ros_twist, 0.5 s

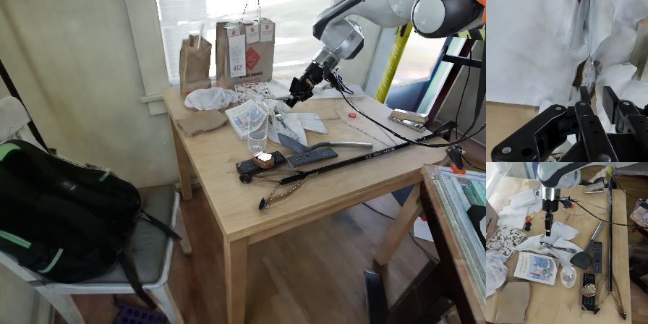R 529 534 71, -40 51 -76, -57 51 64, 20. Camera -466 484 571, 75 18 -63, 25 -97 2

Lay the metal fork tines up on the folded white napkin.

twist: {linear: {x: -0.023, y: 0.038, z: -0.051}, angular: {x: 0.00, y: 0.00, z: 0.00}}
gripper: {position: 0.021}
